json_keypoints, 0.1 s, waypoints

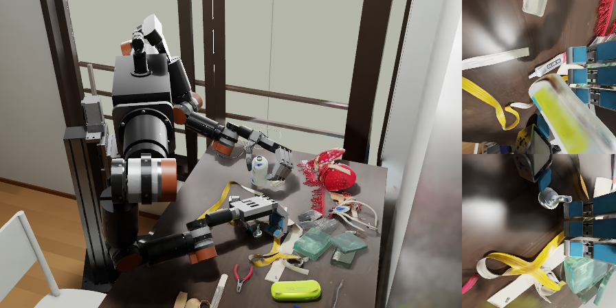R 369 -242 18, 9 -23 -97, -97 18 -13, 37, tips -99 -64 137, -101 -114 137, -75 -130 133, -49 -146 130. L 405 -38 129, -45 -48 -75, 85 -49 -19, 46, tips -101 58 140, -107 127 140, -74 134 135, -43 141 127. Camera 68 -1616 1316, 12 82 -56, 99 -14 0
{"right": {"points": [357.5, -213.9, 134.2, 396.5, -246.6, 21.8, 340.6, -236.5, 14.1], "thumb": [-98.5, -63.8, 137.0], "index": [-100.8, -113.6, 136.7], "middle": [-74.5, -129.5, 133.1], "ring": [-48.9, -146.3, 130.1]}, "left": {"points": [458.8, 20.1, 219.1, 432.5, -54.0, 122.6, 376.5, -21.5, 135.4], "thumb": [-100.7, 58.5, 139.5], "index": [-106.6, 127.2, 140.1], "middle": [-74.5, 134.3, 135.1], "ring": [-43.5, 141.4, 126.6]}}

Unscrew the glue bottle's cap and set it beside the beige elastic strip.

{"right": {"points": [356.3, -213.6, 137.4, 398.8, -246.7, 25.5, 336.1, -235.4, 16.8], "index": [-102.6, -116.4, 138.0], "middle": [-76.3, -132.4, 134.5], "ring": [-50.5, -149.2, 131.5]}, "left": {"points": [458.9, 20.3, 218.8, 432.0, -54.0, 122.8, 376.9, -21.7, 135.3], "thumb": [-100.9, 57.6, 139.9], "index": [-106.0, 126.3, 139.8], "middle": [-74.4, 134.1, 135.0], "ring": [-42.9, 140.2, 125.9]}}
